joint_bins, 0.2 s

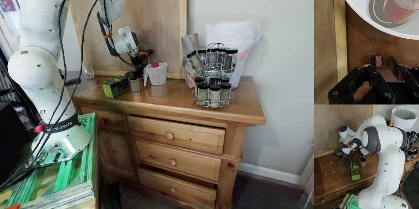R joints 10 28 37 -119 -48 140 -55, 442 415 16, 23 -6 -97, -68 -72 -12, 35. Camera 206 -599 347, 26 85 -46, 94 -34 -9

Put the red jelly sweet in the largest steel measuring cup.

129 128 127 129 129 128 128 101
